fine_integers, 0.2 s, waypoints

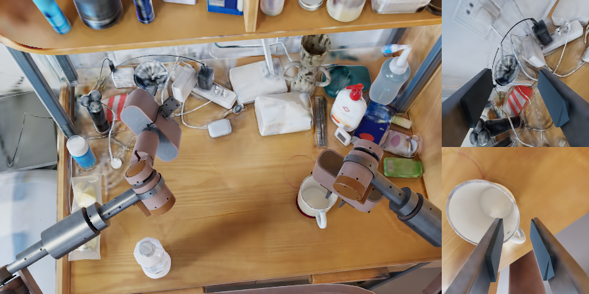R 353 -247 119, -1 0 -100, -67 -74 1, 27. L 594 127 195, 79 -11 -60, -55 -57 -61, 47. Camera 37 39 1306, 36 -3 -93, -9 -100 0
35343,-24673,11932,29279,-11222,-51,2659,59353,12698,19549,-22335,12427,-11907,4656

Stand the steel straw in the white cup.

35362,-24763,11885,29271,-11257,-57,2642,61154,13303,19526,-21187,12407,-12817,4598
